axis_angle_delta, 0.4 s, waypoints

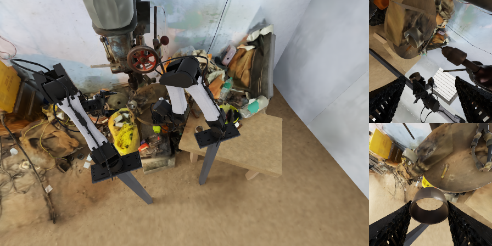R 251 2 404, 62 36 -70, 5 -91 -42, 62. L 376 197 476, 24 -89 -39, 53 -21 82, 93. Camera -341 49 1240, 51 -18 -84, -33 -94 0

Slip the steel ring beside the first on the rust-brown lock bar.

right position: 2.9 6.6 3.7; rotation: 0.55 -0.82 0.16 15.0; gripper: 2.1
left position: -5.9 -2.1 0.2; rotation: -0.07 0.76 -0.65 9.3; gripper: 9.4
